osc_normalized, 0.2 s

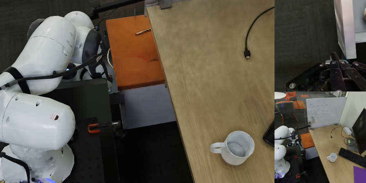R 410 -18 -302, 12 12 -99, -12 -98 -13, 0. Camera -329 -210 1121, 47 -7 -88, -16 -99 0

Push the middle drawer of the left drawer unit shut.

[0.010, -0.060, -0.017, -0.078, -0.013, 0.011, 1.00]
